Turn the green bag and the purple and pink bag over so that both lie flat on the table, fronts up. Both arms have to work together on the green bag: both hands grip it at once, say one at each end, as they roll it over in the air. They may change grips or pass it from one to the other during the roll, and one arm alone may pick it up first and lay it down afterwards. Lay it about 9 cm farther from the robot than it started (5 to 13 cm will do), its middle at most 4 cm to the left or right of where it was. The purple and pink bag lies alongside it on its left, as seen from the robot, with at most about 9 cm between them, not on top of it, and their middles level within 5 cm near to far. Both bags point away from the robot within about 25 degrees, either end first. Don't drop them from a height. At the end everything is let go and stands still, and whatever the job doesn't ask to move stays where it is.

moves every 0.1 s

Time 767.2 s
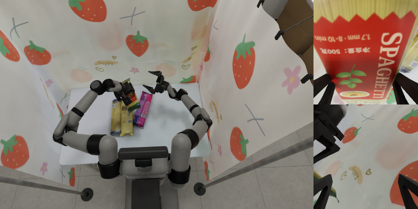C561 R485735426407465516537426557090e563732351 L459758409529594515414533460074e393718329

R507503502501499490500 L511523510507509508490
R509500504502500490500 L517524509505508507490
R510501504501500490500 L520527510504506507490
R511502504501501489500 L523528510503506507490e520512518
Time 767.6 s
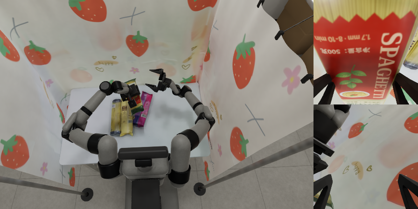C561 R489733427404476515529421554090e565727351 L466769413521596518408526470074e399724336

R507504502500500492500 L515516506502505504490e513502511
R506504502501500492500 L516509510504504504490
R507504502501500491500 L522507516506504504490
R509502503501500490500 L530516514504505504490
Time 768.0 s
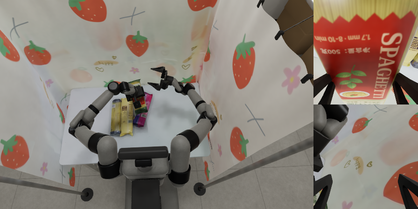C561 R491732429402484515521417552090e567723350 L472777416516597519405520475074e405727341

R508504503501500492500 L522511506502504502490
R507504503500500492500 L520512507502504503490
R507503503501500491500 L521514513504503505490e522502514
R511501504501500490500 L529519513504504505490e528503516
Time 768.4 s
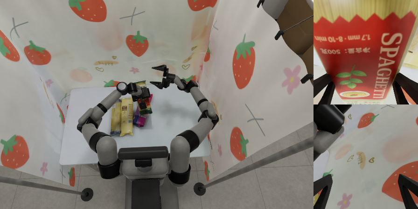C561 R494731430401494515513414550090e568719350 L480786419510598519403514480074e413731346

R509503503501500493500 L524506507503504502490
R508503503501500493500 L524503511504504501490
R508503503501500491500 L523510515504504503490
R510500504501500489500 L529518514504504504490
